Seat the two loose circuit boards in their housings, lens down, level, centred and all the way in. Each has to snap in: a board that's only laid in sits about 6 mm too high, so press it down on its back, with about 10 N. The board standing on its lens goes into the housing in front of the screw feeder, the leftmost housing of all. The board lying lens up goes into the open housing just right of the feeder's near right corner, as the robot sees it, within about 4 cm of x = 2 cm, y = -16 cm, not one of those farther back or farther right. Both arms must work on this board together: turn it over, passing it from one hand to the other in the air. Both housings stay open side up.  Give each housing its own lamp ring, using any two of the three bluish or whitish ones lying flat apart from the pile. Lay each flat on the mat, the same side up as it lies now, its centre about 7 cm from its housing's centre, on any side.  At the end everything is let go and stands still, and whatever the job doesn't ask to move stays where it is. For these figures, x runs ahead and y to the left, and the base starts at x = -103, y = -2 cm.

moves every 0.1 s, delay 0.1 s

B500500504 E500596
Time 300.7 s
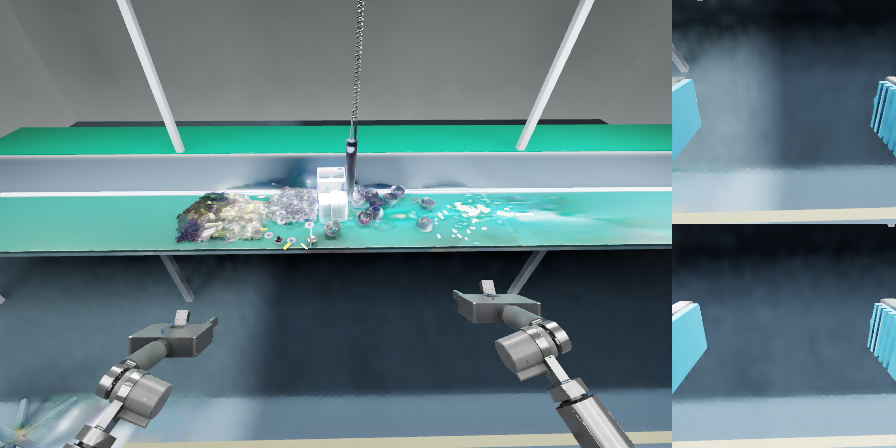C541 R593668369501567574600499500074e600630249 L409682357501566575600500499075e403633235 E500543

R499497502 E500596
R499497502 L501498500 E500553
E500511
R499498501
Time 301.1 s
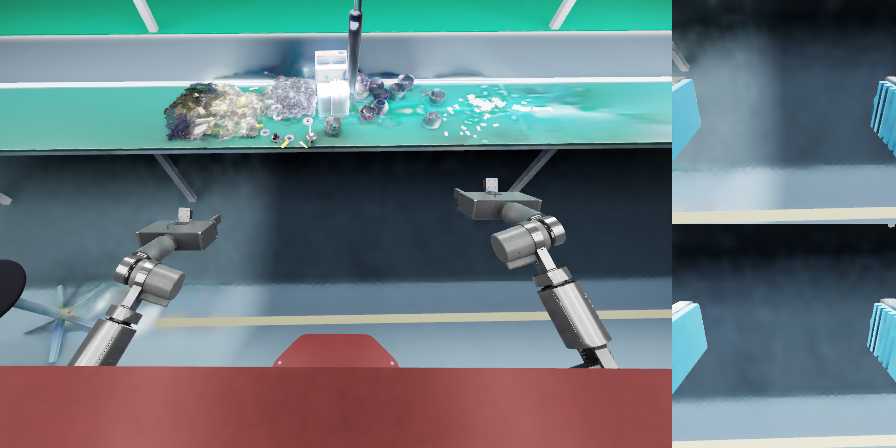C560 R593662367501567574600499499074e600624247 L409676355501566575600500499075e403626234 E500560

R499498501 L507500499499501500500e501500501
L527502496496506500500e503500505
L552505490493512500500e506500509
L573505482490518500500e508501512
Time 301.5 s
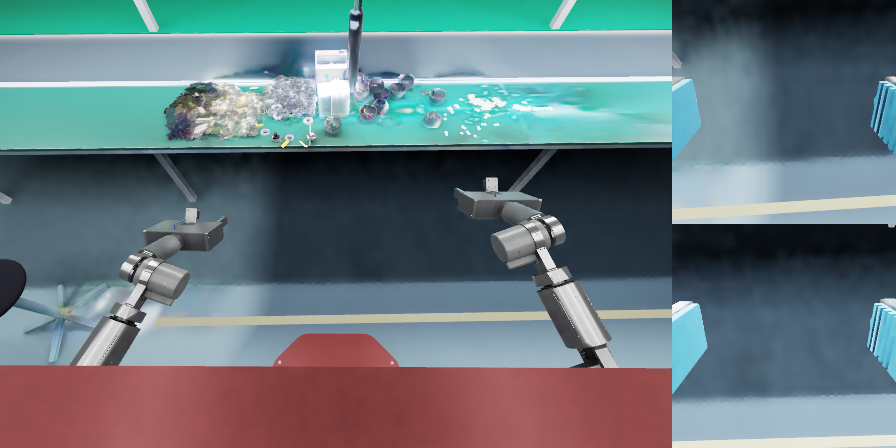C560 R593662367501567574600499499074e600624247 L416677354505570572600500493075e404627235 E500560

L587502471488523501500e511500515
L593497460488527503500e513500517
L592494450488530504500e514499518
L584490442489533505500e514498518
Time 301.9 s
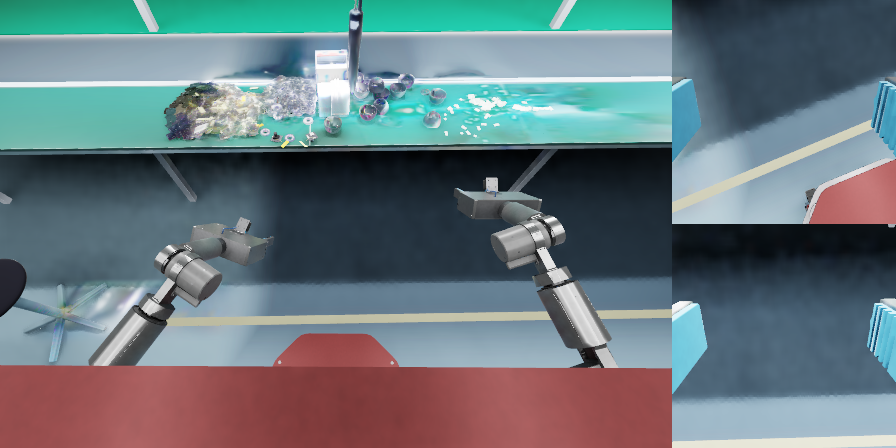C560 R593662367501567574600499499074e600624247 L453677339525581553591499458075e408627241 E500560

L571487438491533507500e514498517
L555487440493531507500e513497515
L539487447495527507500e512497512
L525490460497520506500e509498509
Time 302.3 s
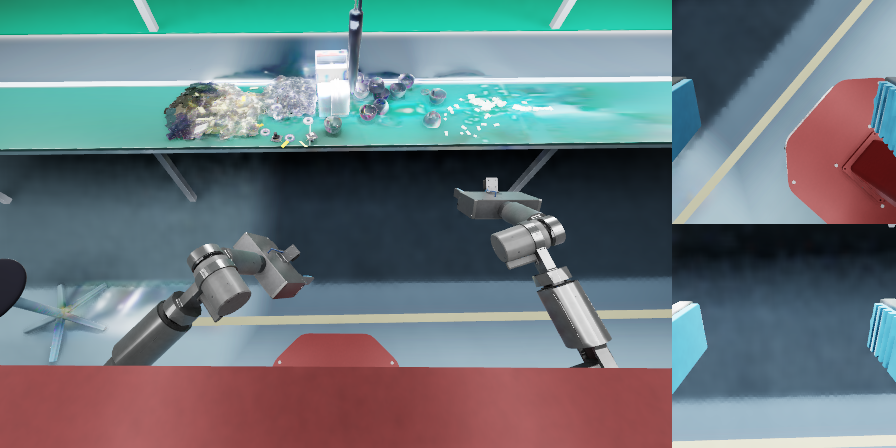C560 R593662367501567574600499499074e600624247 L480672314535590527562499422075e414626248 E500560

L514494476498512503500e505498506
L504497491499505501500e501499502
L501499498
hold
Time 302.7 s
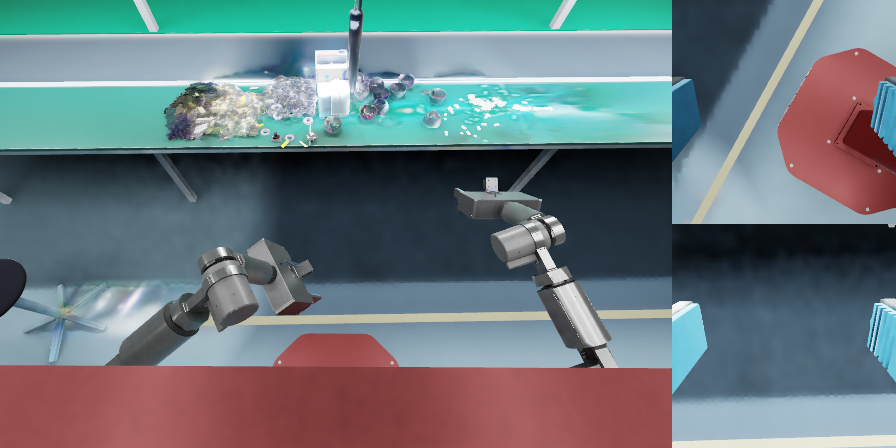C560 R593662367501567574600499499074e600624247 L485670306535592519549500413075e416625250 E500560

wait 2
R496498498499499501500e502499501
R483493494498497502500e506498503
R467488487495495503500e510496505
R452488475492492504500e514494508
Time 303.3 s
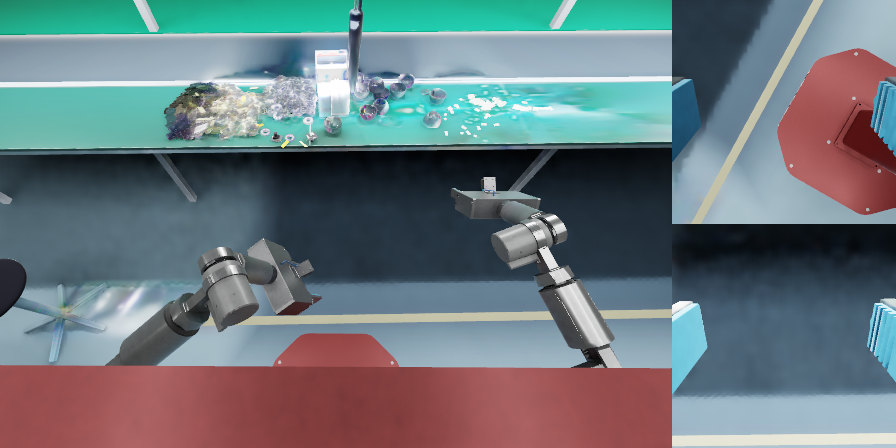C560 R588660365497569573600502502074e602623248 L485670306535592519549500413075e416625250 E500560

R444492459488489503500e518493509
R442502440484486500500e520492510
R450510425482484496500e520491509
R464517413480484493500e519491508
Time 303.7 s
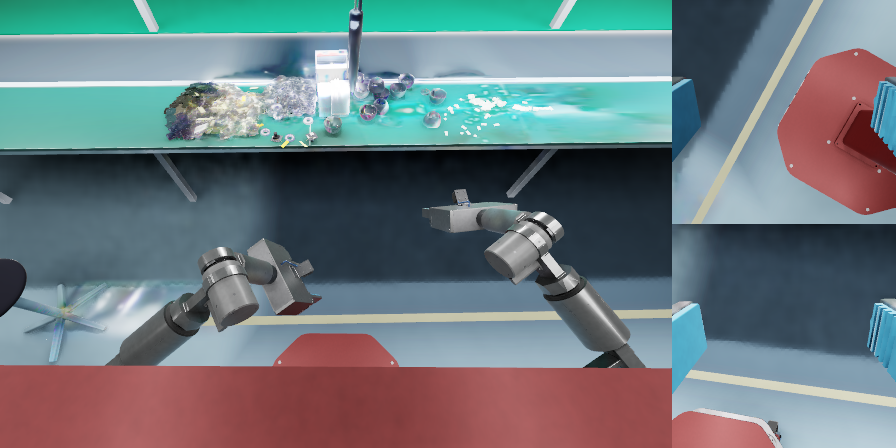C560 R564658345484581556598507518074e609620252 L485670306535592519549500413075e416625250 E500560

R481519411480485490500e517491508
R496517419482487489500e514492507
R504513436486490490500e510494505
R506507462492494493500e506496503
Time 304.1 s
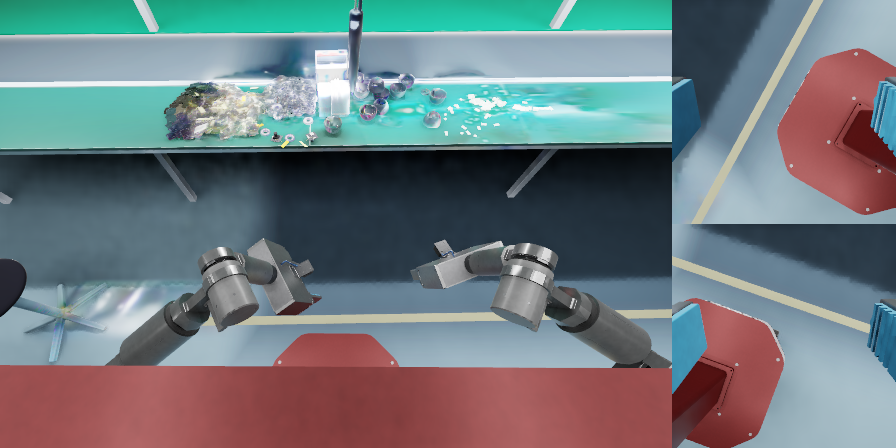C560 R557665310487595529593502537074e615617254 L485670306535592519549500413075e416625250 E500560

R503502486497498497500e502498501
R501500498
hold
hold
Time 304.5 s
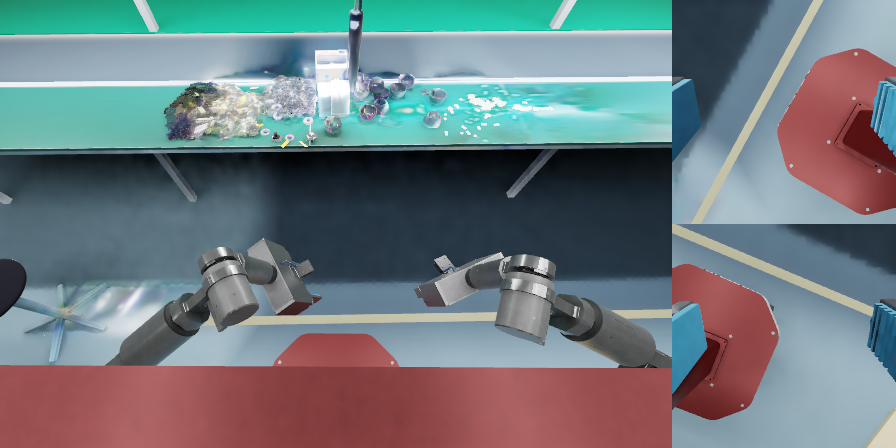C560 R558666303490597523592500540074e616616256 L485670306535592519549500413075e416625251 E500560

hold
B505501500
B510502500
B515503500
B518504500
B518504500
B518504500
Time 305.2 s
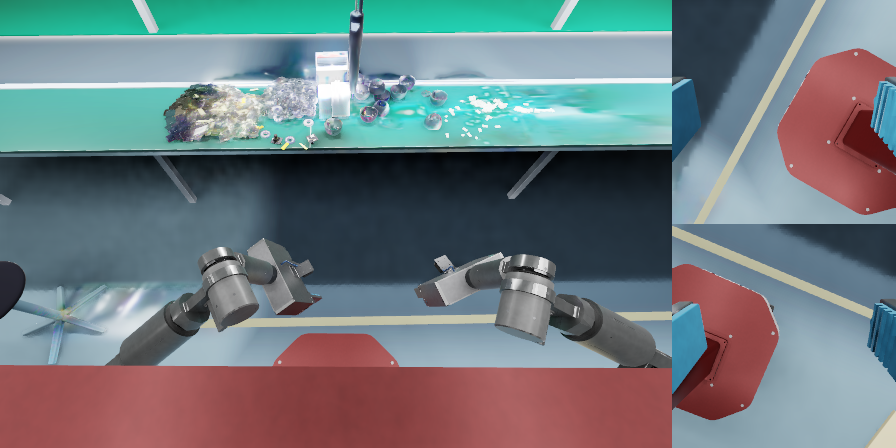C560 R558666303490597523592500540074e616616255 L485670306535592519549500413075e416625250 E500560

B518504500
B518504500
B518504499
B518504500
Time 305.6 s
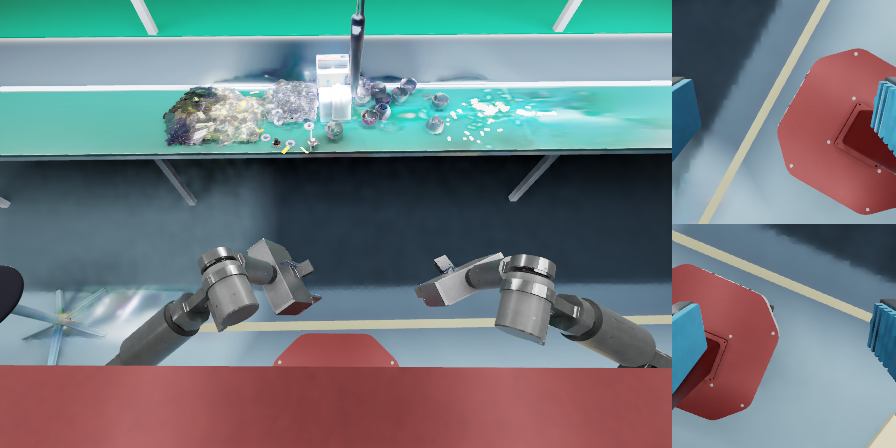C560 R558666303490597523592500540074e616616255 L485670306535592519549500413075e416625250 E500560

B518504500
B518504500
B518504500
B518504500
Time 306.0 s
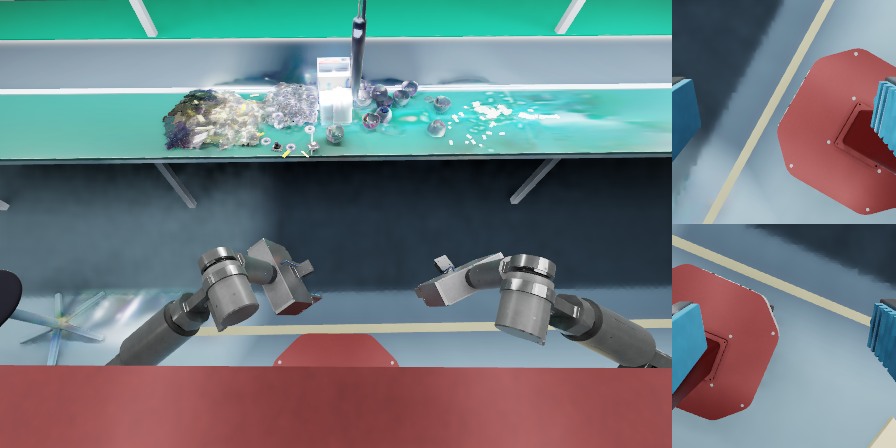C560 R558666303490597523592500540074e616616255 L485670306535592519549500413075e416625250 E500560

B518504500
B518504500
B518504500
B518504500
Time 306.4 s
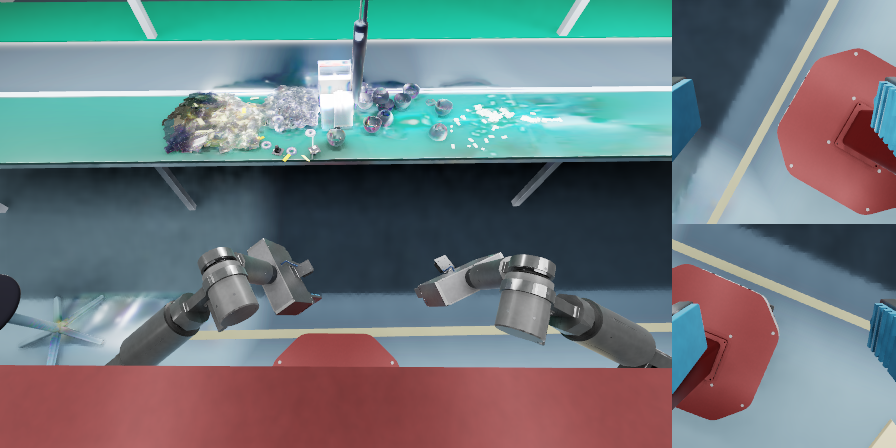C560 R558666303490597523592500540074e616616255 L485670306535592519549500413075e416625250 E500560

B518504500
B518504500
B518504500
B518504500
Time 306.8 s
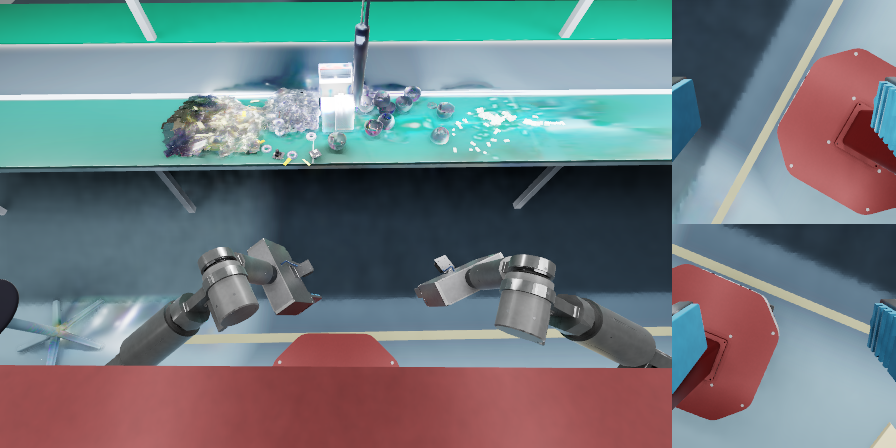C560 R558666303490597523592500540074e616616255 L485670306535592519549500413075e416625250 E500560

B518504500
B518504500
B518504500
B518504500
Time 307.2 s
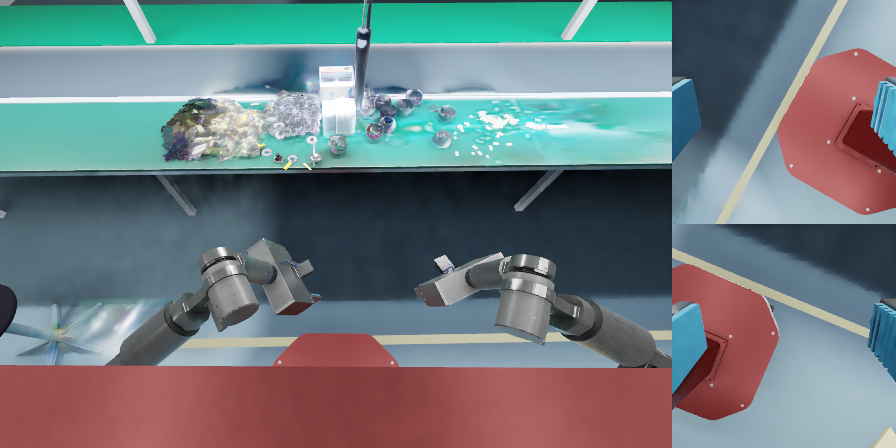C560 R558666303490597523592500540074e616616255 L485670306535592519549500413075e416625250 E500560

B518504500
B518505500
B518505500
B518504500
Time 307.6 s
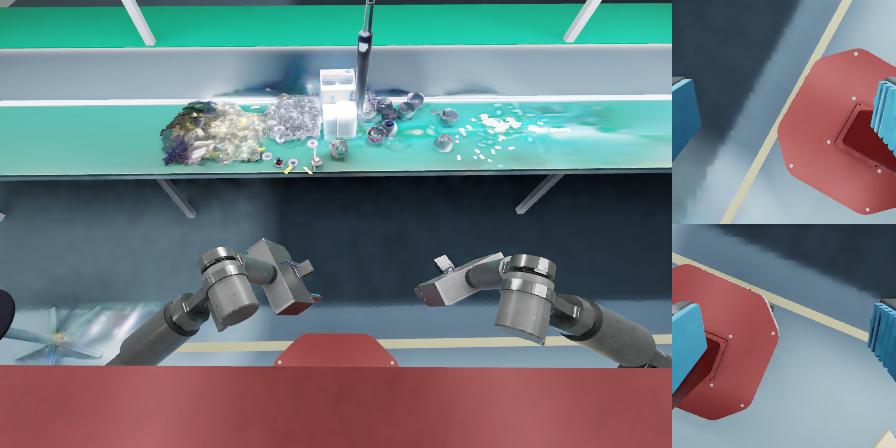C560 R558666303490597523592500540074e616616255 L485670306535592519549500413075e416625250 E500560

B518504500
B518504500
B518504500
B518504500
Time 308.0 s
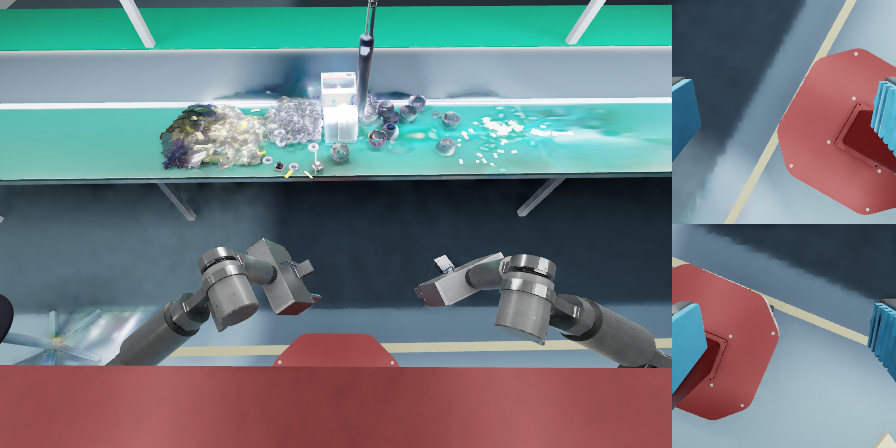C560 R558666303490597523592500540074e616616255 L485670306535592519549500413075e416625250 E500560

B518504500
B518504500
B518504500
B518504500
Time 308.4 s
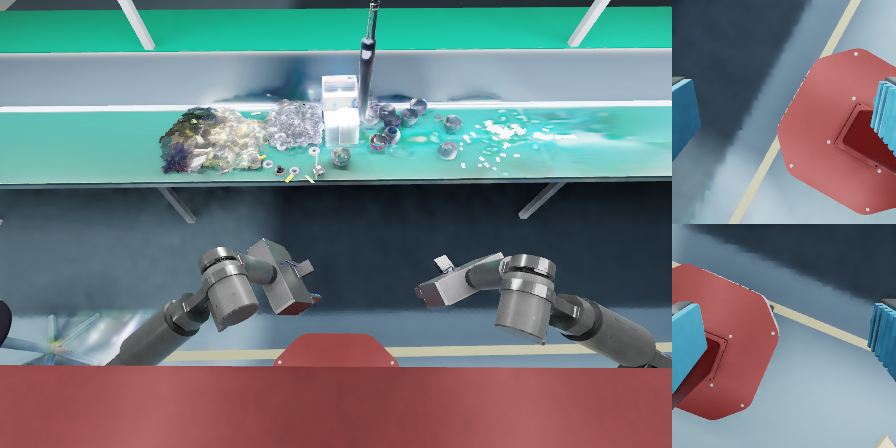C560 R558666303490597523592500540074e616616255 L485670306535592519549500413075e416625250 E500560

B518504500
B518504500
B518504500
B518504500
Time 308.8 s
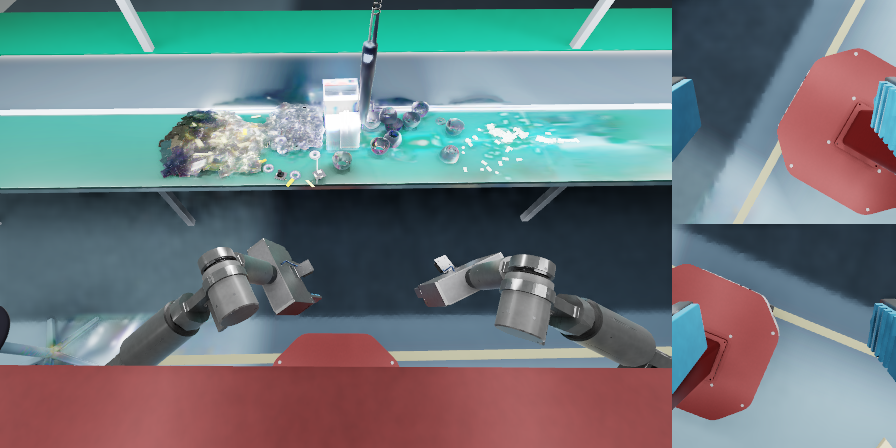C560 R558666303490597523592500540074e616616255 L485670306535592519549500413075e416625250 E500560

B518504500
B518504500
B518504500
B518504500
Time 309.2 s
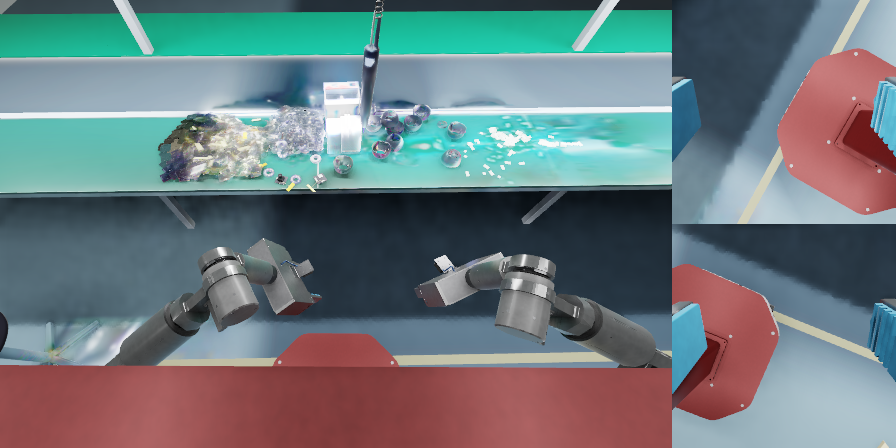C560 R558666303490597523592500540074e616616255 L485670306535592519549500413075e416625250 E500560

B518504500
B518504500
B518504500
B518505500
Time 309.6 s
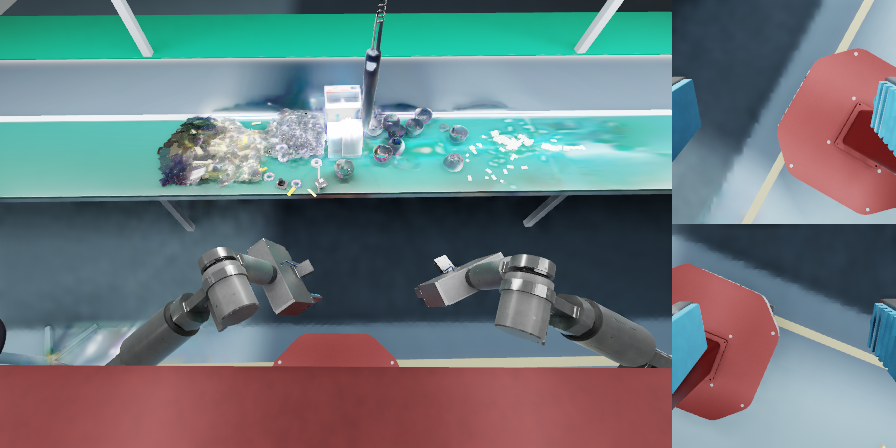C560 R558666303490597523592500540074e616616255 L485670306535592519549500413075e416625250 E500560

B518505500
B518504500
B518504500
B518504500
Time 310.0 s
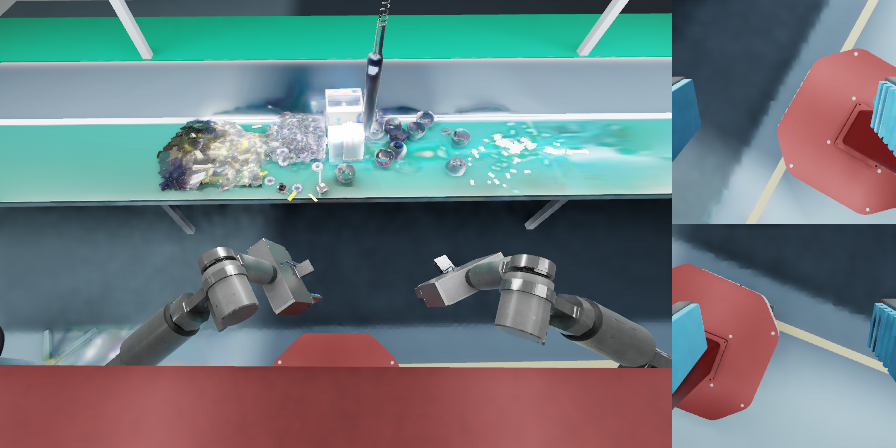C560 R558666303490597523592500540074e616616255 L485670306535592519549500413075e416625250 E500560

B518504500
B518504500
B518504500
B518504500
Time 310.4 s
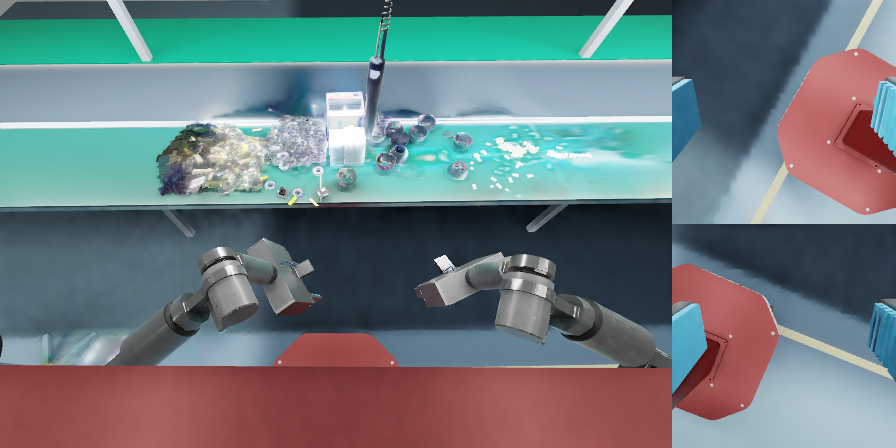C560 R558666303490597523592500540074e616616255 L485670306535592519549500413075e416625250 E500560

B518504500
B518504500
B518504500
B518504500
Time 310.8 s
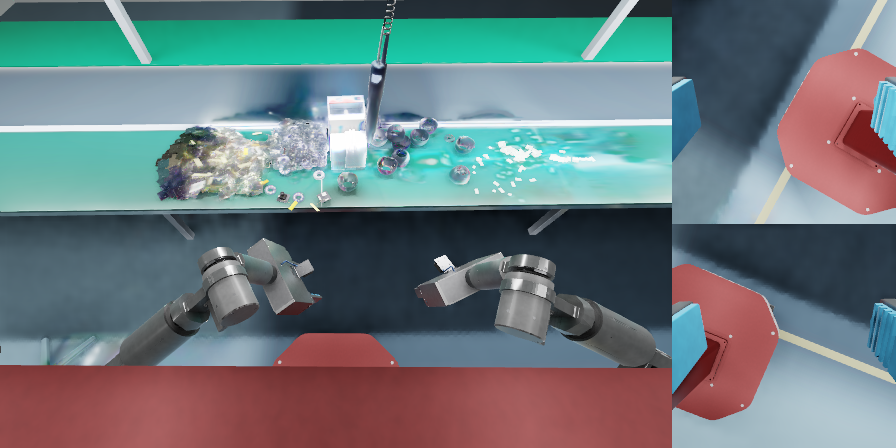C560 R558666303490597523592500540074e616616255 L485670306535592519549500413075e416625250 E500560

B518504500
B518504500
B518504500
B518504500
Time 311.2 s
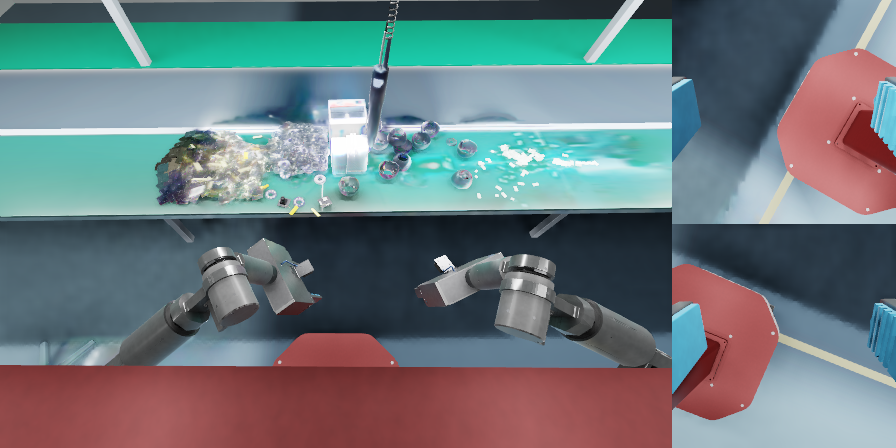C560 R558666303490597523592500540074e616616255 L485670306535592519549500413075e416625250 E500560

B518504500
B518504500
B518504500
B518504500
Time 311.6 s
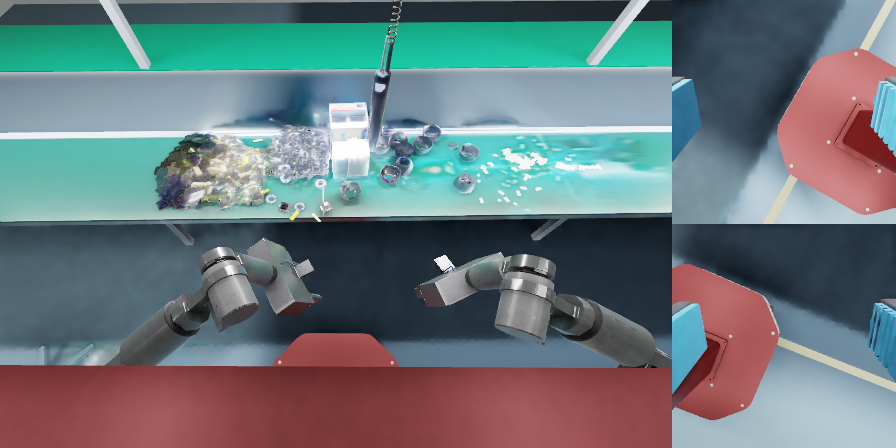C560 R558666303490597523592500540074e616616255 L485670306535592519549500413075e416625250 E500560

B518504500
B518505500
B518505500
B518504500
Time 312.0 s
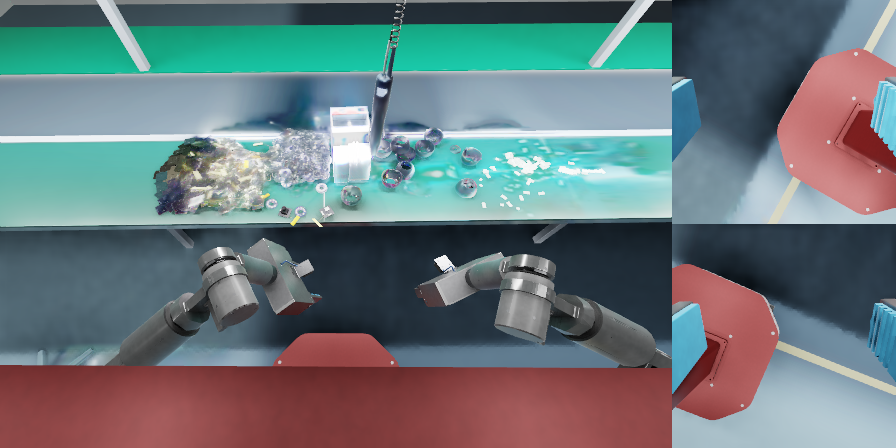C560 R558666303490597523592500540074e616616255 L485670306535592519549500413075e416625250 E500560

B518504500
B518504500
B518504500
B518504500
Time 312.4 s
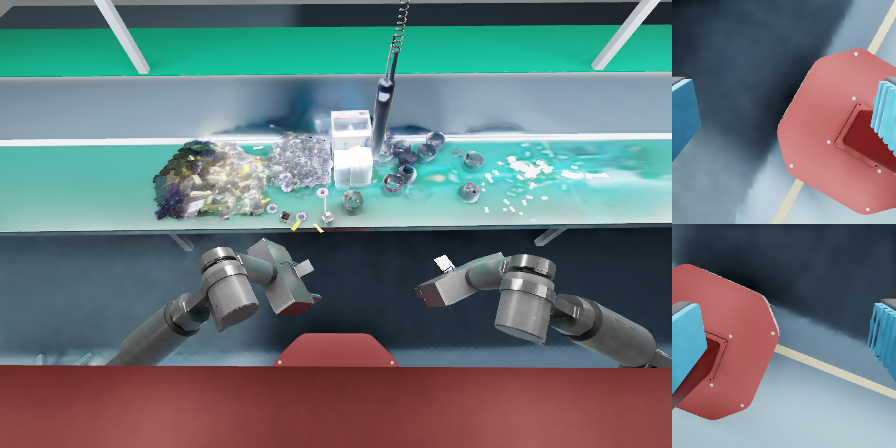C560 R558666303490597523592500540074e616616255 L485670306535592519549500413075e416625250 E500560

B518504500
B518504500
B518504500
B518504500
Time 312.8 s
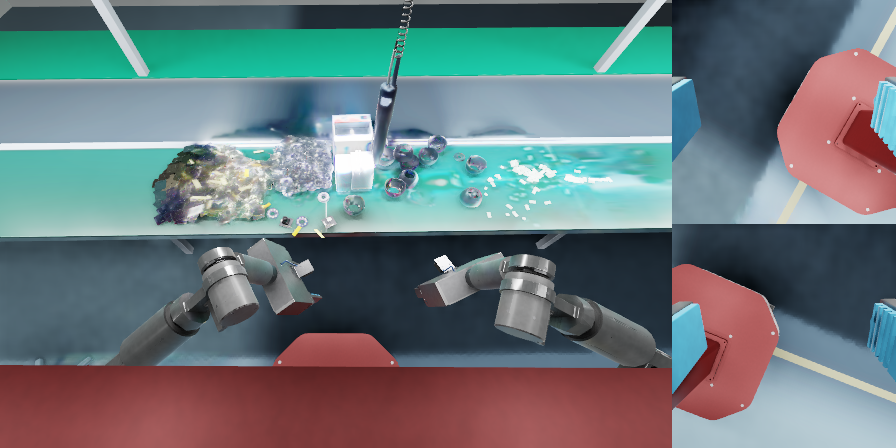C560 R558666303490597523592500540074e616616255 L485670306535592519549500413075e416625250 E500560

B518504500
B518504500
B518504500
B518504500
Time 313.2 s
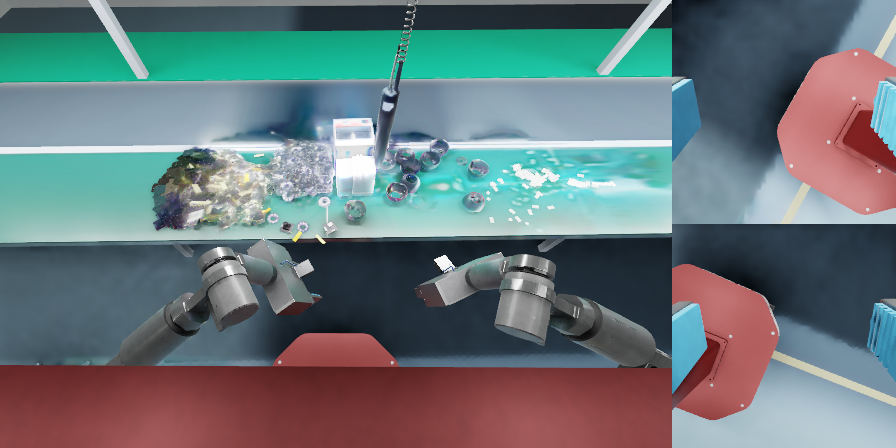C560 R558666303490597523592500540074e616616255 L485670306535592519549500413075e416625250 E500560

B518504500
B518504500
B518504500
B518504500
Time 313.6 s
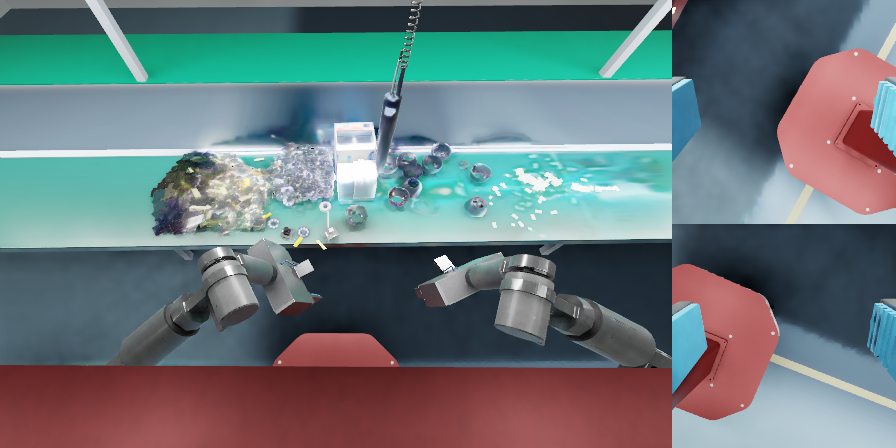C560 R558666303490597523592500540074e616616255 L485670306535592519549500413075e416625250 E500560

B518504500
B518504500
B518505500
B518505500
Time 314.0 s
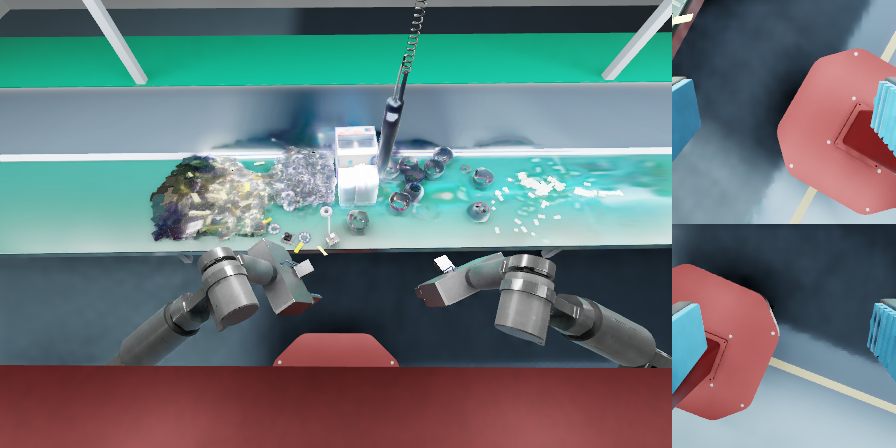C560 R558666303490597523592500540074e616616255 L485670306535592519549500413075e416625250 E500560

B518504500
B518504500
B518504500
B518504500
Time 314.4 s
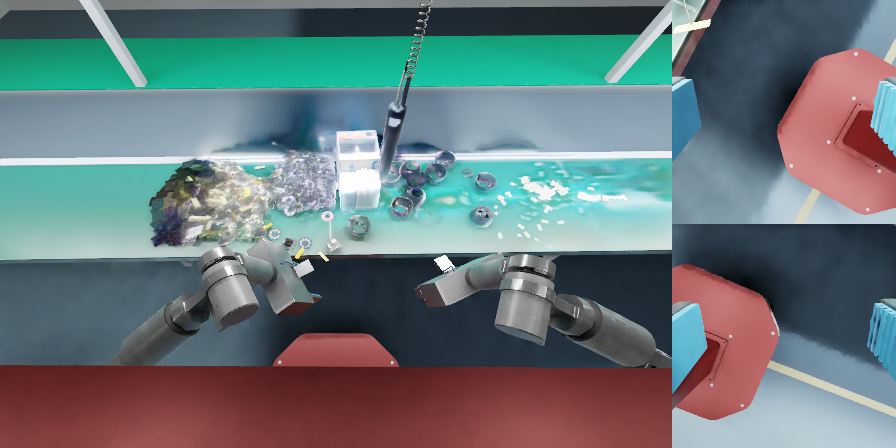C560 R558666303490597523592500540074e616616255 L485670306535592519549500413075e416625250 E500560

B518504500
B518504500
B518504500
B518504500
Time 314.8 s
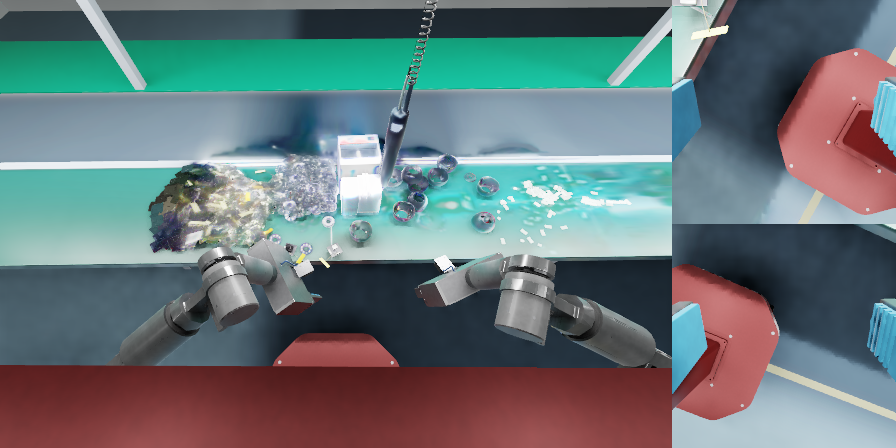C560 R558666303490597523592500540074e616616255 L485670306535592519549500413075e416625250 E500560

B518504500
B518504500
B518504500
B518504500
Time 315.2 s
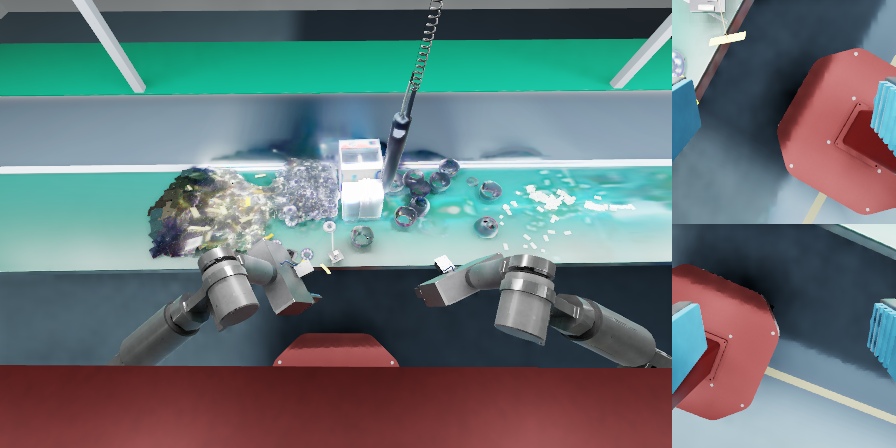C560 R558666303490597523592500540074e616616255 L485670306535592519549500413075e416625250 E500560

B518504500
B518504500
B518504500
B518504500
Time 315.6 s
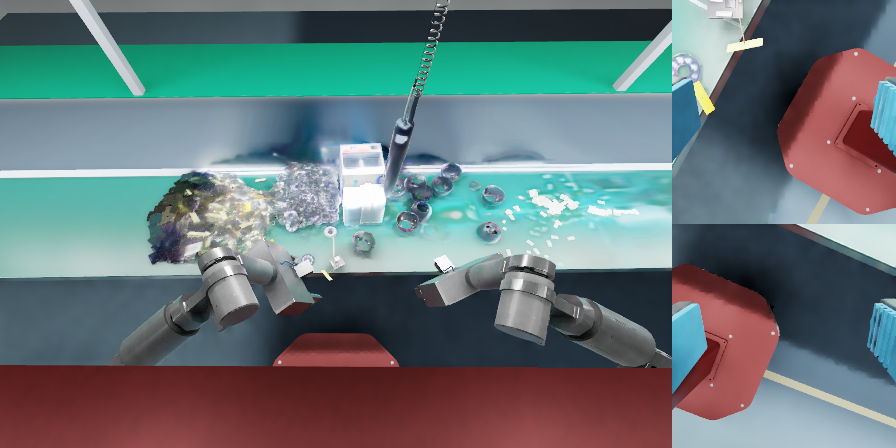C560 R558666303490597523592500540074e616616255 L485670306535592519549500413075e416625250 E500560

B518504500
B518504500
B518505500
B518505500
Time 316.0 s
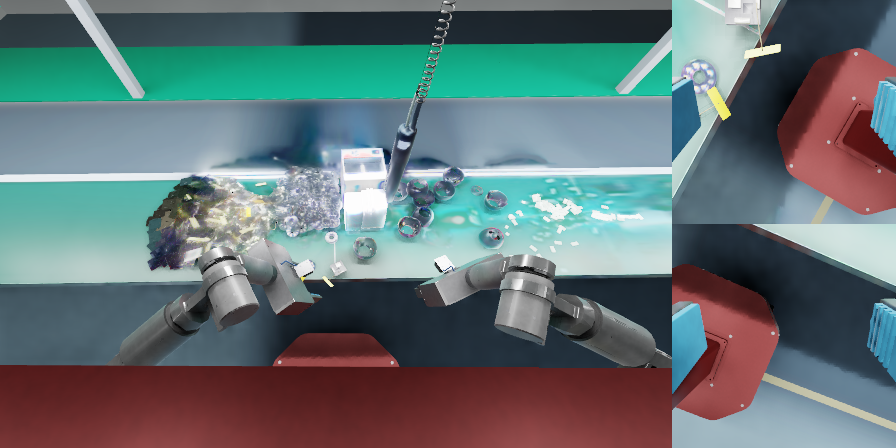C560 R558666303490597523592500540074e616616255 L485670306535592519549500413075e416625250 E500560

B518504500
B518504500
B518504500
B518504500
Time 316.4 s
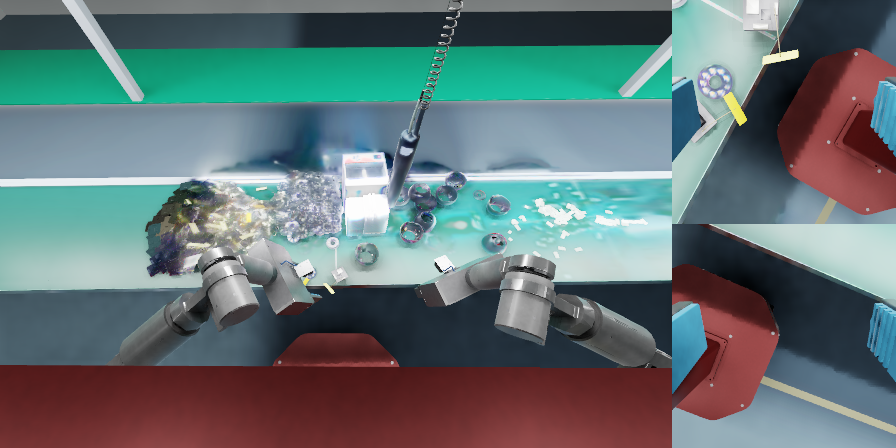C560 R558666303490597523592500540074e616616255 L485670306535592519549500413075e416625250 E500560

B518504500
B518504500
B518504500
B518504500
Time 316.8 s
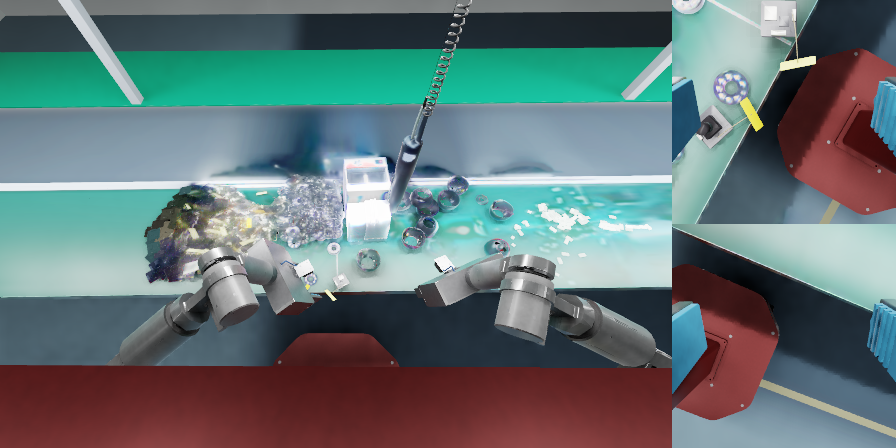C560 R558666303490597523592500540074e616616255 L485670306535592519549500413075e416625250 E500560

B518504500
B518504500
B518504500
B518504500
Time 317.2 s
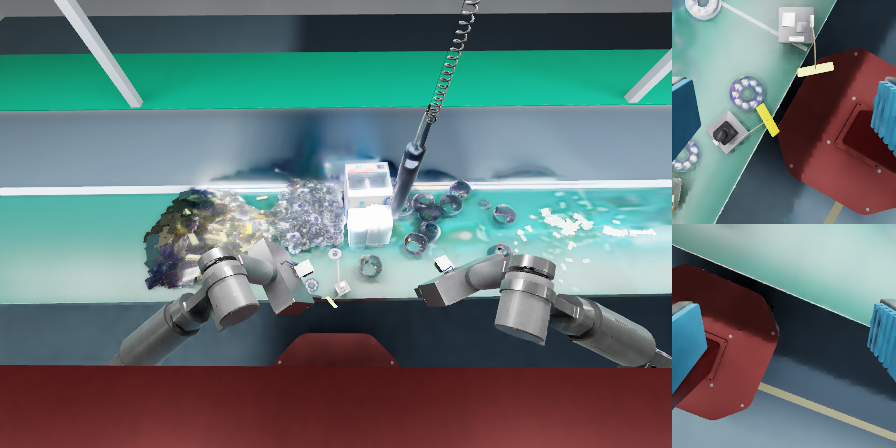C560 R558666303490597523592500540074e616616255 L485670306535592519549500413075e416625250 E500560

B518504500
B518504500
B517504500
B517504500
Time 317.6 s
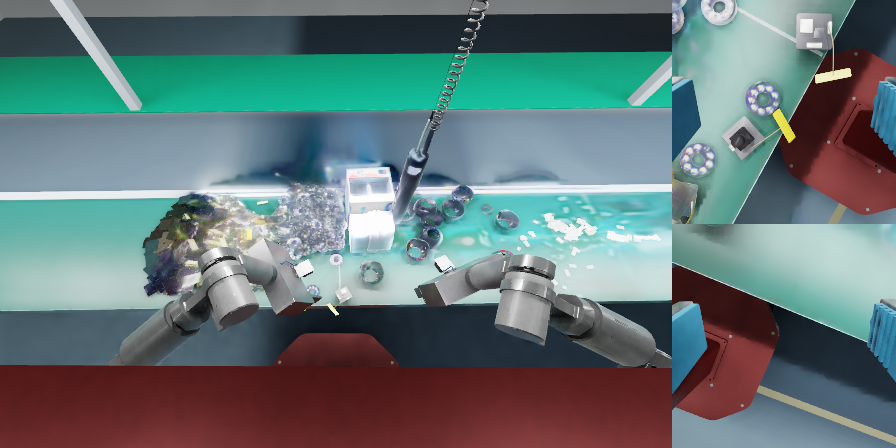C560 R558666303490597523592500540074e616616255 L485670306535592519549500413075e416625250 E500560

B518504500
B518504500
B518504500
B518504500
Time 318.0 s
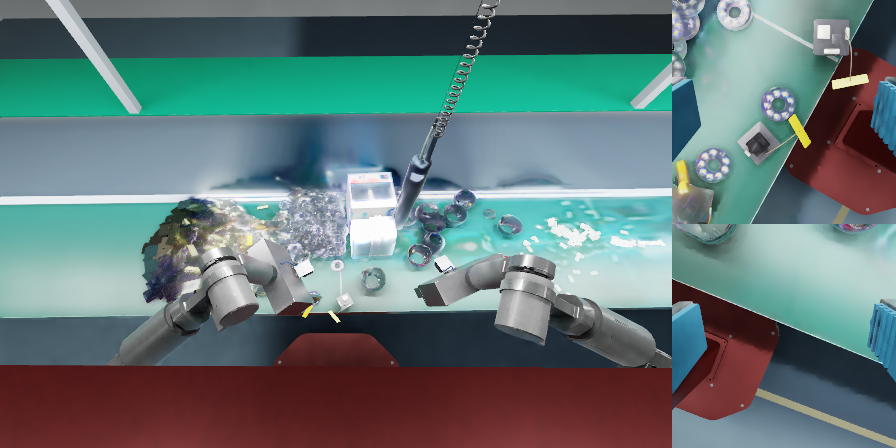C560 R558666303490597523592500540074e616616255 L485670306535592519549500413075e416625250 E500560

B518504500
B518505500
B518505500
B518504500
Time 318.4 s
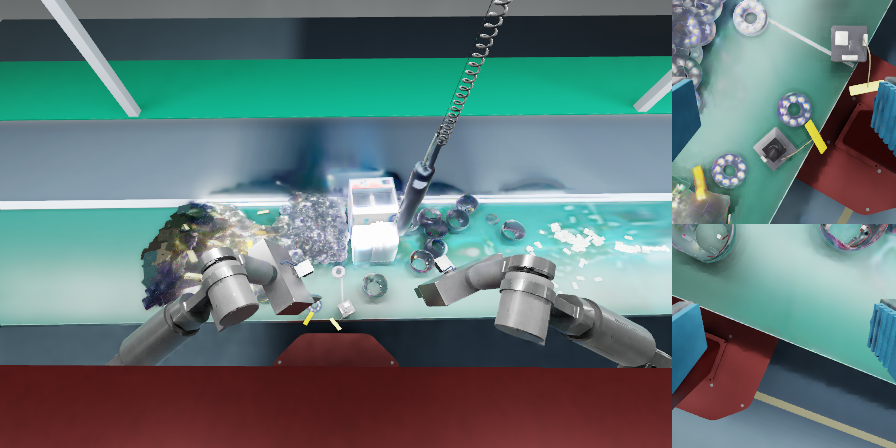C560 R558666303490597523592500540074e616616255 L485670306535592519549500413075e416625250 E500560

B518504500
B518504500
B518504500
B518504500
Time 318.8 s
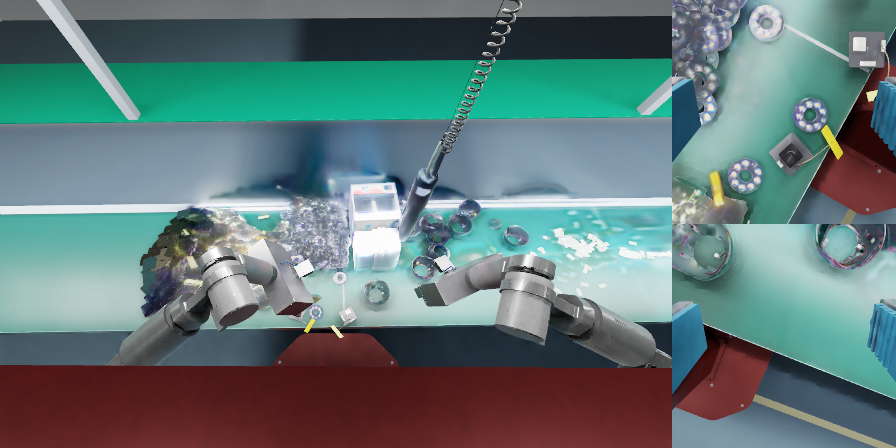C560 R558666303490597523592500540074e616616255 L485670306535592519549500413075e416625250 E500560

B518504500
B513503500
B508502500
hold
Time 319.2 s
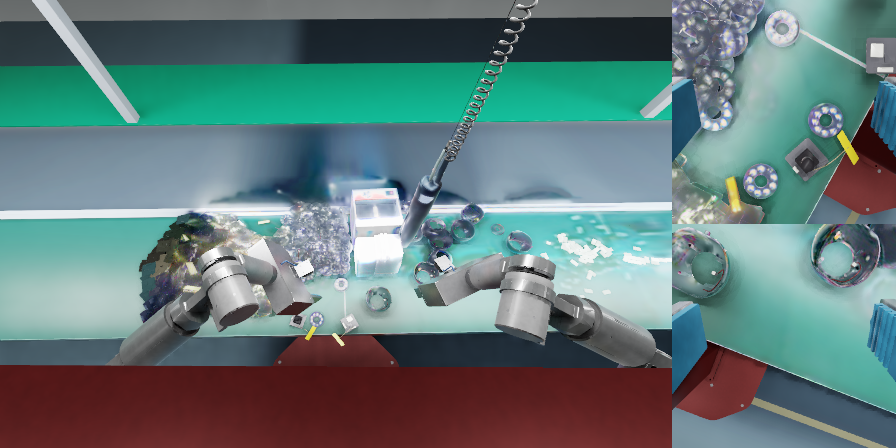C560 R558666303490597523592500540074e616616255 L485670306535592519549500413075e416625250 E500560

hold
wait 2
L499502499500501501500e500500499
L499509497501507504500e501499501
L498518493501514507500e502499503
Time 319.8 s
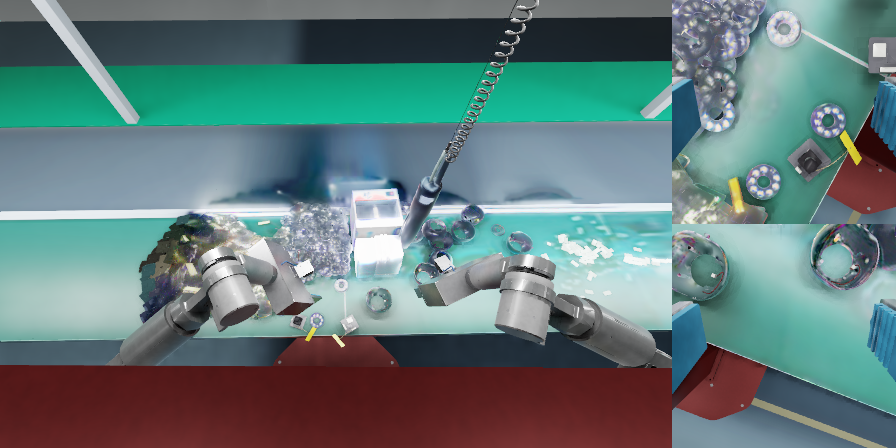C560 R558666303490597523592500540074e616616255 L485671305534592519547501412075e416625250 E500560

L496526490500519510500e504498505
L494530487499523512500e506497507
L492532486498525512500e506497508
L489532485497526512500e506497508
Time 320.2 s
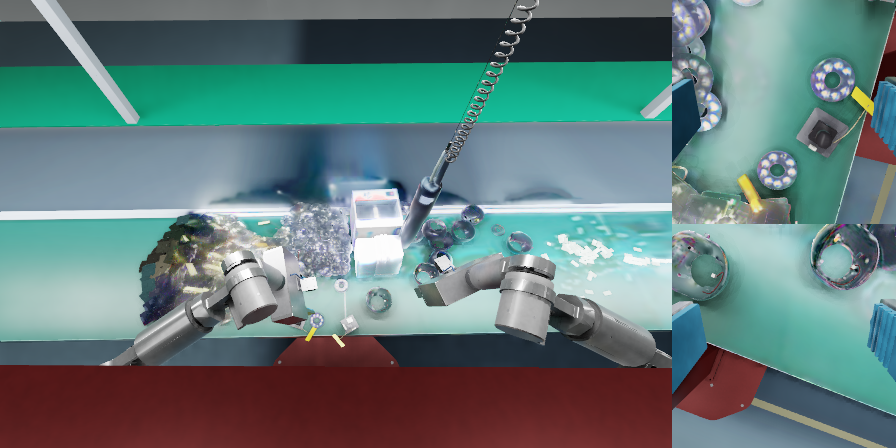C560 R558666303490597523592500540074e616616255 L483683300524597509517505402075e418625252 E500560

L487530485496526511500e506497508
L487526486496524509500e505497507
L487522488496521507500e504497506
L489516490496516506500e503498505
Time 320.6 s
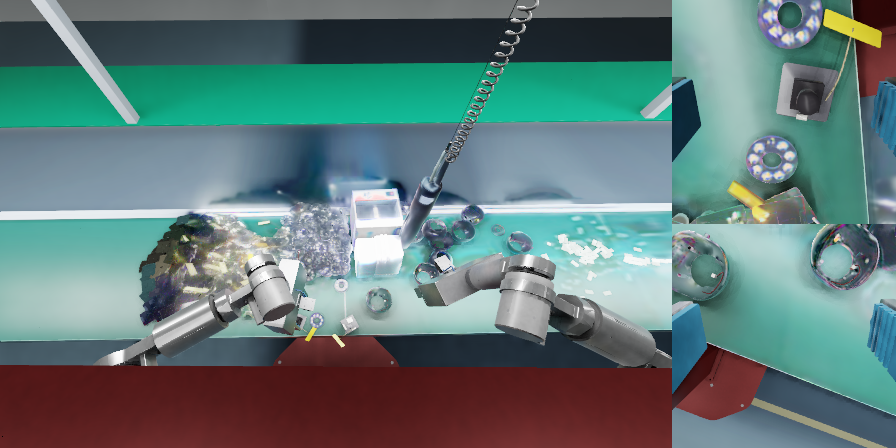C560 R558666303490597523592500540074e616616255 L477695294510599497479500402075e420623255 E500560

L494509494498509504500e503498503
L499503498500503501500e501499501
hold
hold
